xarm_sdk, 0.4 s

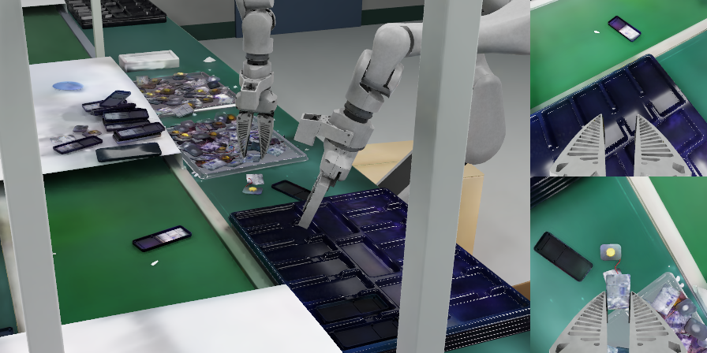R 473 -73 72, 3 -2 -100, 84 -54 4, 39. L 511 350 99, 32 -18 -93, -50 -86 -1, 57. Camera 1126 1698 837, -33 -85 -40, -93 36 0
right.set_servo_cartesian([473.0, -72.6, 72.0, 177.7, 0.0, 57.5])
right.set_gripper_position(277)
left.set_servo_cartesian([511.3, 350.2, 98.7, -179.7, -21.9, -30.4])
left.set_gripper_position(407)

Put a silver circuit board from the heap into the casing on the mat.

right.set_servo_cartesian([464.8, -57.2, 75.6, 178.2, 0.0, 66.6])
right.set_gripper_position(198)
left.set_servo_cartesian([510.6, 407.3, 98.9, -180.1, -21.9, -24.2])
left.set_gripper_position(406)
